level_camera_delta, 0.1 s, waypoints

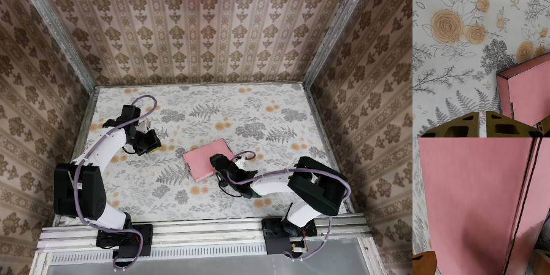R 55 897 402, -37 66 65, 37 75 -55, 65. L -186 819 450, 44 87 22, 83 -48 27, 0. Camera 935, 1 86 52, 100 -1 0

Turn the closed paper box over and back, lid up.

R506498491491502499501 L500500499500501500500
